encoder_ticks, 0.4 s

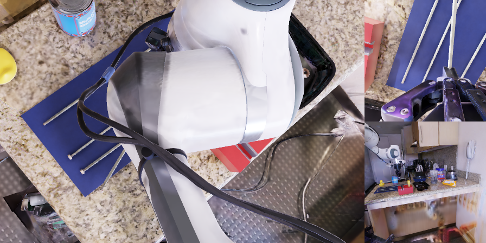R joints 1 11 8 -105 0 118 39, 611 94 105, 2 2 -100, 52 86 3, 3. Camera 455 200 708, 10 -19 -98, -2 -98 19
2055,2170,2141,852,2044,3393,2493,3

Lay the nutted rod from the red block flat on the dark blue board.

2099,2271,2114,919,2022,3408,2758,0
